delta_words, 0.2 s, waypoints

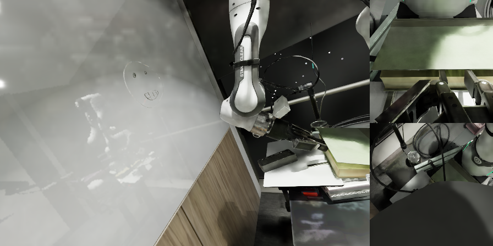R 330 350 465, 66 65 -38, -50 0 -86, 30. Camera 444, -9 18 98, 90 44 0

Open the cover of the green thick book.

R right 39 up 59 near 25 tipright 1
